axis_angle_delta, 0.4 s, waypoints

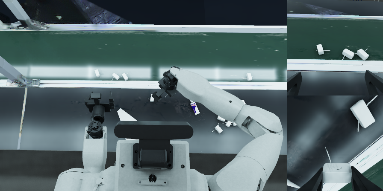R 487 -82 69, -2 3 -100, 72 69 0, 38. L 443 254 129, 93 2 -36, 3 -100 2, 90. Camera 43 16 1327, 31 2 -95, 3 -100 -1

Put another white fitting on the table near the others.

right position: -1.9 2.4 -4.3; rotation: 0.61 0.73 0.31 0.5; gripper: 0.0
left position: 0.0 -0.2 -0.1; gripper: 8.9
